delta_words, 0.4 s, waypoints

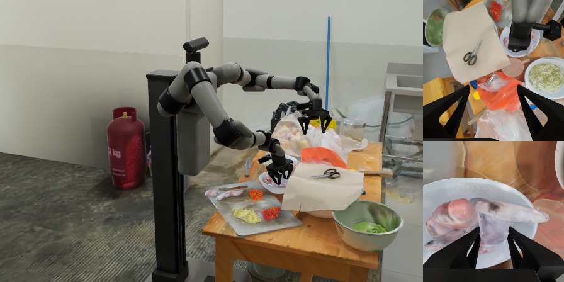R 301 832 1766, 19 98 4, 76 -17 62, 47. L 437 629 1844, -10 85 -51, -69 31 65, 89. Base. Camera 865, 0 34 94, 100 0 0

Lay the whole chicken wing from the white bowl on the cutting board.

R left 1 up 13 near 2 tipaway 0 close 6 L tipaway 0 B500500500
